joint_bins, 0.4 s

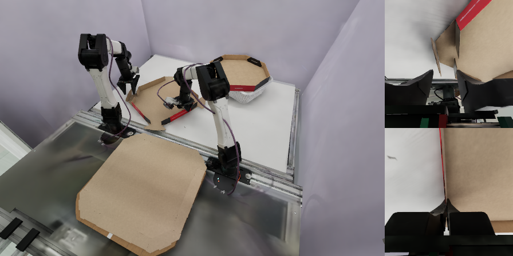R joints 51 124 96 -62 -10 -102, 267 16 17, -14 10 -98, 46 89 2, 1. L joints 21 98 67 -62 5 5, 239 383 55, -2 -11 -99, 28 -95 10, 56. Camera -439 -318 735, 61 26 -74, 40 -92 0

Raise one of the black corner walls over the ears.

128 129 130 126 127 128 0 129 129 129 127 130 128 166
